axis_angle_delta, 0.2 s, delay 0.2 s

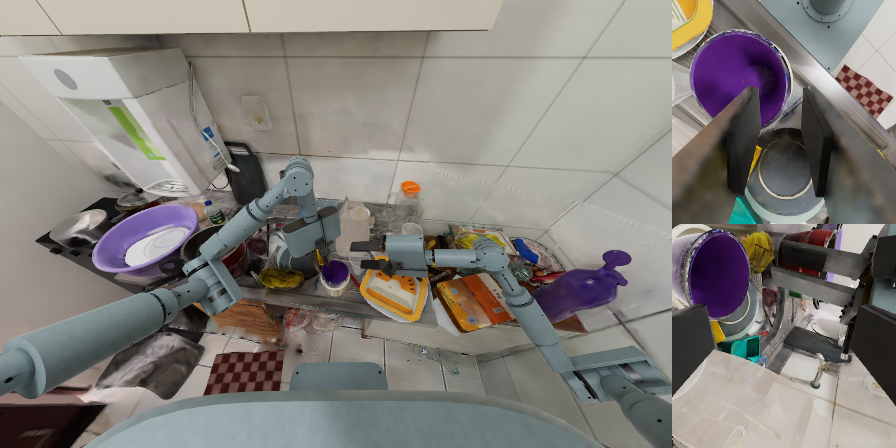R 434 -68 214, 28 88 -37, 2 38 92, 88. L 435 49 170, -17 -10 -98, -56 83 1, 26. Base. Camera 122 1 680, 69 0 -73, 0 -100 -1

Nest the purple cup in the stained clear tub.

done
